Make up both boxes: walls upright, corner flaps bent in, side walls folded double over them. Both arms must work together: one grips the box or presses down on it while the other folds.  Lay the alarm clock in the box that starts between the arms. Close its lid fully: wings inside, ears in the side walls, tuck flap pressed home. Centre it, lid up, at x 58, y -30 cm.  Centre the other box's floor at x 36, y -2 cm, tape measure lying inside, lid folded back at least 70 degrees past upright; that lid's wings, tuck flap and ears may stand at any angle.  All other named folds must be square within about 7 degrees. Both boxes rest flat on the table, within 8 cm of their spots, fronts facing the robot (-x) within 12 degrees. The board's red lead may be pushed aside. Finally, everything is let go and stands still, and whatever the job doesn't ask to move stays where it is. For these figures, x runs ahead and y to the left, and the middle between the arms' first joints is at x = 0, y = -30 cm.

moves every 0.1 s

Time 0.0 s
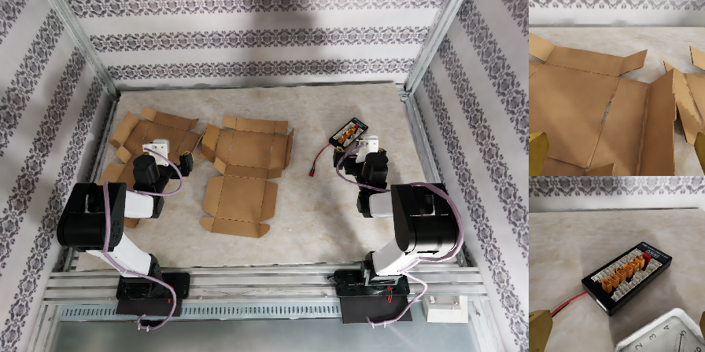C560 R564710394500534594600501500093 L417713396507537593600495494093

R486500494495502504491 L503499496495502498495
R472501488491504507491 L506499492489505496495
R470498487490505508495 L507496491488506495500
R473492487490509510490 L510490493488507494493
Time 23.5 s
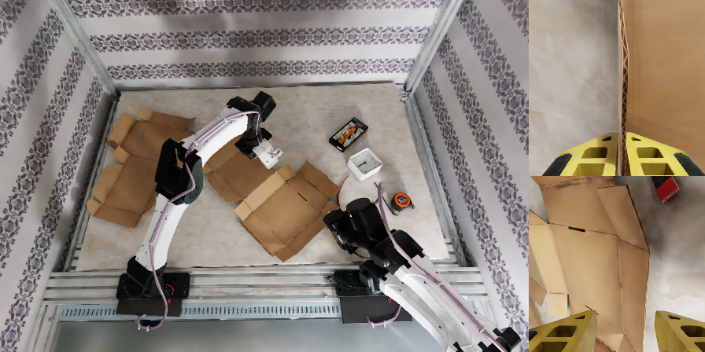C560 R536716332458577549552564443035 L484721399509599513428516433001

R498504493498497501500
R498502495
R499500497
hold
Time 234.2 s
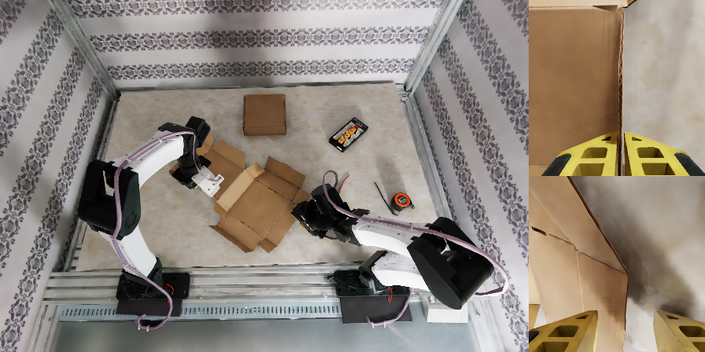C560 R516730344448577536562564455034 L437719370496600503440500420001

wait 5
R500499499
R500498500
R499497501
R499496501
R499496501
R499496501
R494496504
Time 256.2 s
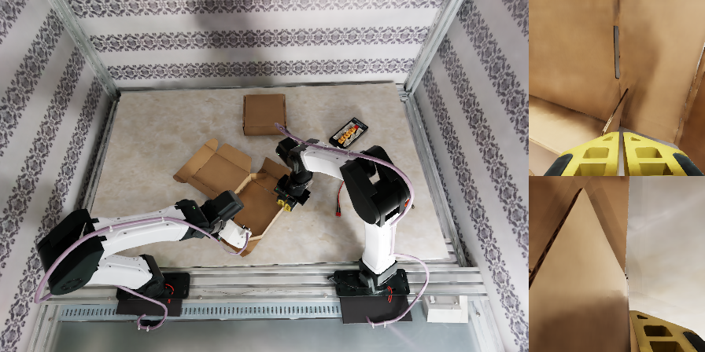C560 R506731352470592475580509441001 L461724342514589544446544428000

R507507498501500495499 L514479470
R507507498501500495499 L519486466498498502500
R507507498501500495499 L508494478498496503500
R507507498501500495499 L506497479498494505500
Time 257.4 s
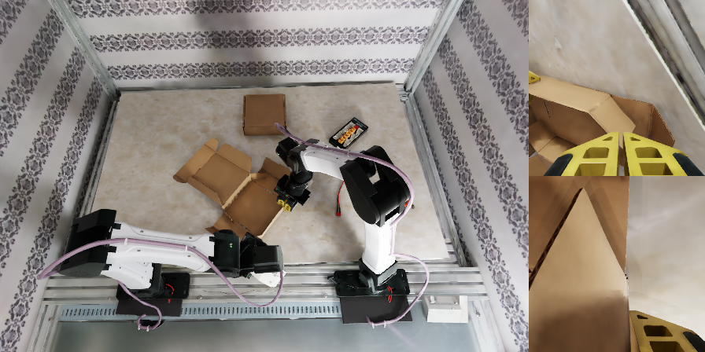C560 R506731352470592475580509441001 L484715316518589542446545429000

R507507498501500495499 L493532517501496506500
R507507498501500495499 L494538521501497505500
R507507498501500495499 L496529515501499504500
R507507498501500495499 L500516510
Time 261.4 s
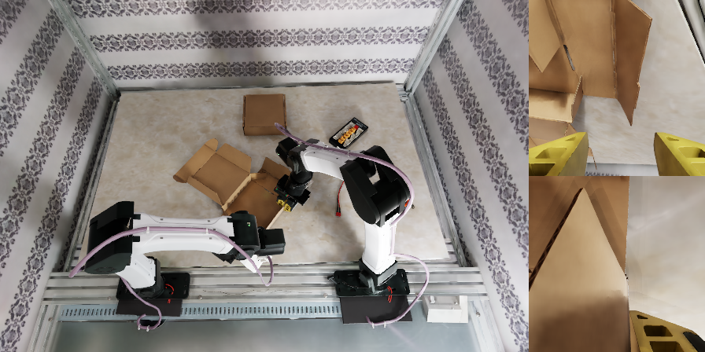C560 R506731352470592475580509441001 L464711323472588540442518421040

R508507498501500495499
R507507498501500495499
R507507498501500495499 L500509499501500498500
R507507498501500495499 L500517499503500497500
R508507498501500495499 L499525498505500496500
R507507498501500495499 L500530498506501494500
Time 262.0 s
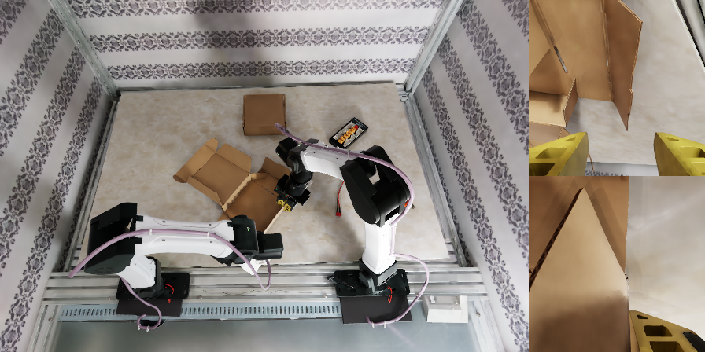C560 R506731352470592475580510441001 L462715322472586542441519421040

R508507498501500495499 L505532501505500494500
R507507498501500495499 L510532505503500493500
R507507498501500495499 L512533507502499494500
R508507498501500495499 L511533507502500494500
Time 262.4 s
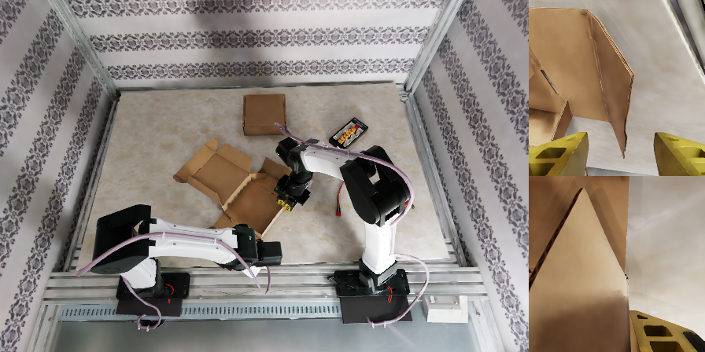C560 R506731352470592475580510441001 L463723322473586544441522422040

R507507498501500495499 L509524506501500495500
R508507498501500495499 L507515505501500495500
R508507498501500495499 L506508505501500495490
R507507498501500495499 L504506506501500497490
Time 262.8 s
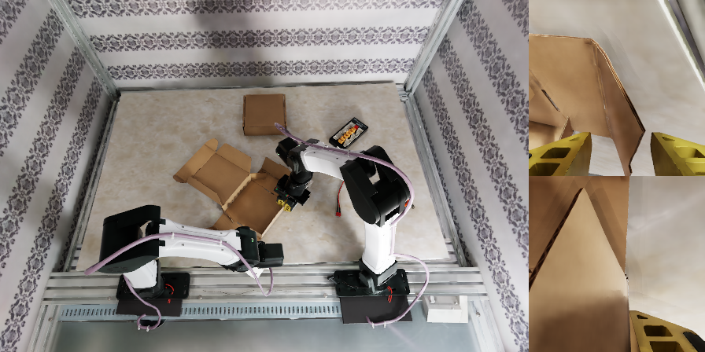C560 R506731352470592475580510441001 L465727323475586545441524422033

R507507498501500495499 L503505507500500498485
R508507498501500495499 L503505507500500498490
R507507498501500495499 L505504507500500498484
R508507498501500495499 L506503507500501497489
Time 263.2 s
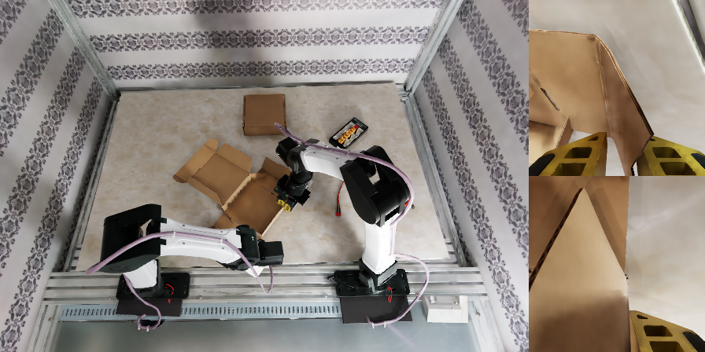C560 R506731352470592475580510441001 L464727324474586545442523422013

R507507498501500495499 L508502508500501497485
R507507498501500495499 L509501508500501497490
R508507499501500494499 L509494507496501500500
R509507499501500494499 L508488506491501503500
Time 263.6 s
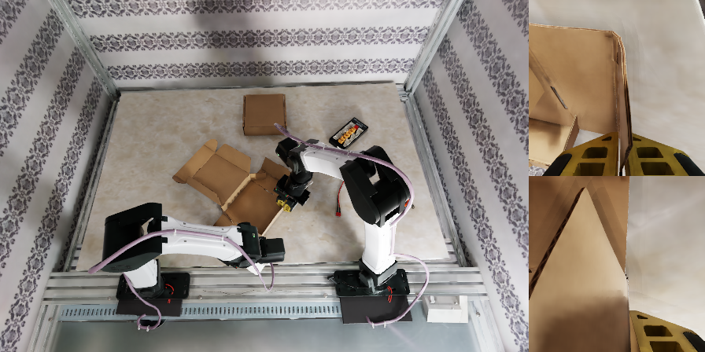C560 R506731352470592475580510441001 L465726325473586544442522422001

R509507499501500494499 L510481509488501505500
R509507499501500494499 L512478511487501505500
R508507499501500494499 L514480514487501506500
R509507499501500494499 L515484516487501506500
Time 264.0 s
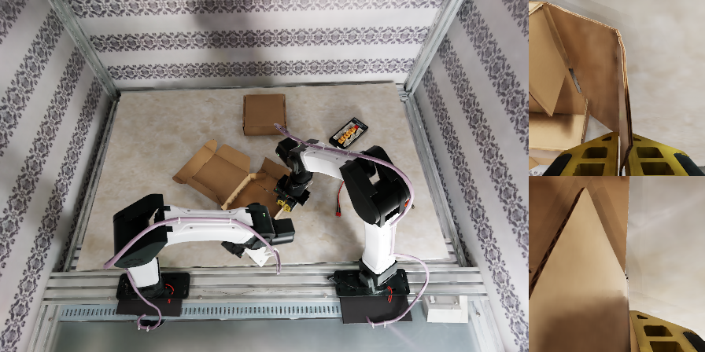C560 R506731352470592475580510441001 L468718329465587533441507420001

R509507499501500494499 L514490514491501503500
R508507499501500494499 L512494511494501500500
R508507499501500494499 L510498509496501498500
R509507499501500494499 L510499510497501498500
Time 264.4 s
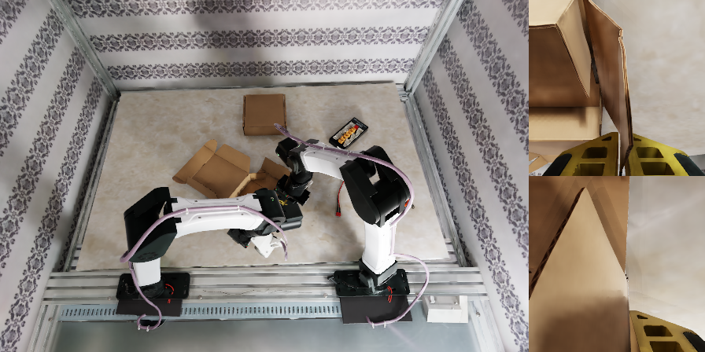C560 R506731352470592475580510441001 L471714333462588530441502419001

R509507499501500494499 L511499511497501498500
R509507499501500494499 L512500511497501498500
R509507499501500494499 L509501508497501498500
R509507499501501494499 L506502504497502498500
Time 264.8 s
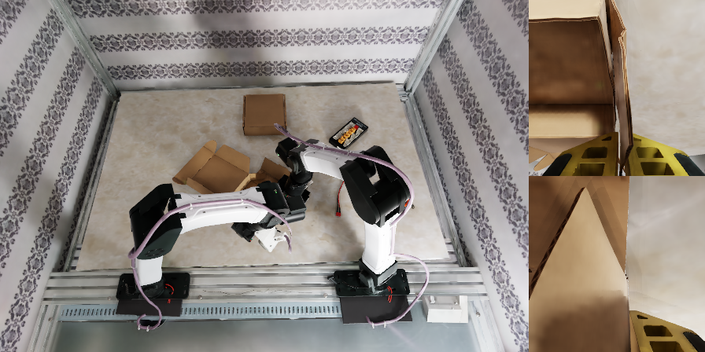C560 R506731352470592475580510441001 L473713336462588529441502419001

R509507499501501494499 L504503501497502498500
R509507499501501494499 L504503500498502498500
R509507499501501494499 L504503500498502498520
R509507499501501494499 L504503501498502498520
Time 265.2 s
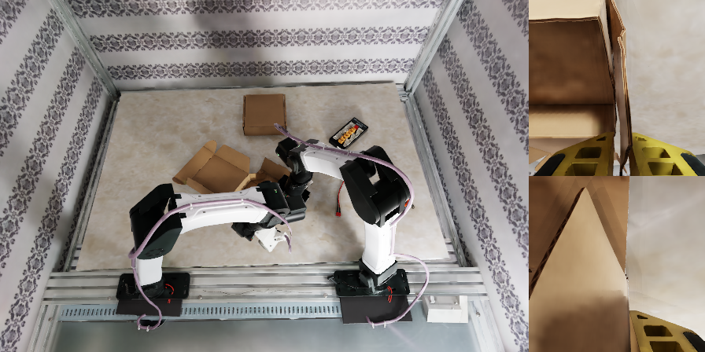C560 R506731352470592475580510441001 L473713336462588529441501419013

R508507499501501494499 L504503500498501498513
R509507499501501494499 L504503500
R509507499501501494499 L503502500
R509507499501501494499 L502502500
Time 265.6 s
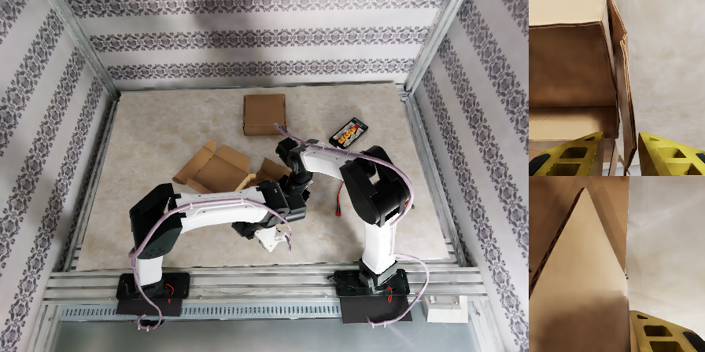C560 R506731352470592475580510441001 L474714336464589529440501420020

R509507499501501494499
R508507499501501494499
R509507499501501494499 L499490499
R509507499501501494499 L498480498
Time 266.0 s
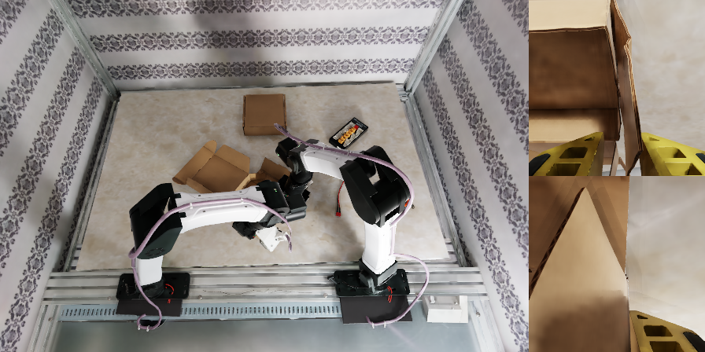C560 R506731352470592475580510441001 L475713336465589529440502420020

R509507499501501494499 L497470498
R508507499501501494499 L492465495
R509507499501501494499 L488472494499500504500
R509507499501501494499 L486479494499500504500
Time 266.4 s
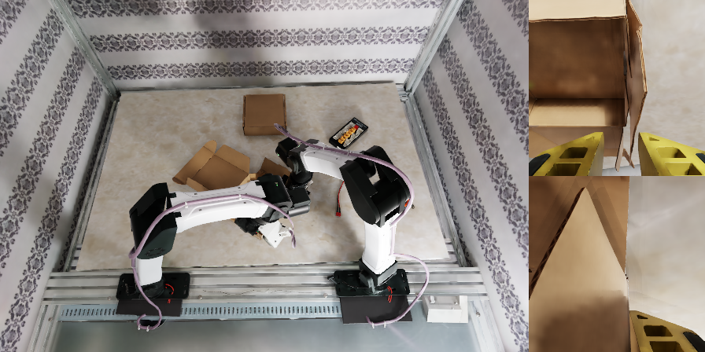C560 R506731352470592475580510441001 L477708337466590529440503420020

R509507499501501494499 L486485494499500504500
R509507499501501494499 L489486495
R509507499501501494499 L490487495
R509507499501501494499 L491487496
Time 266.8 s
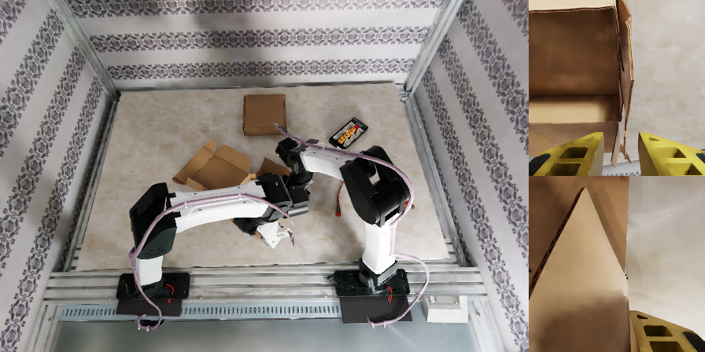C560 R506731352470592475580510441001 L475707336464589528440501420020

R509507499501501494499 L492489496
R509507499501501494499 L495491497
R509507499501501494499 L498495498
R509507499501501494499
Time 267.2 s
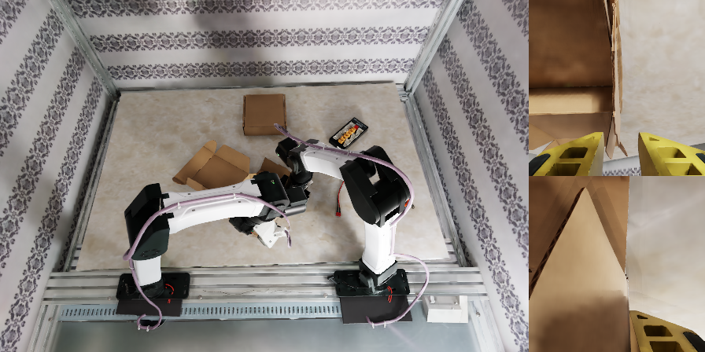C560 R506731352470592475580510441001 L474704335463589528440500420020

R509507499501501494499
R509507499501501494499
R509507499501501494499
R509507499501501494499
R509507499501501494499
R509507499501501494499
R509507499501501494499
R509507499501501494499
R509507499501501494499
R508507499501501494499 L494501491500499499508
R509507499501501494499 L487501483500499499508
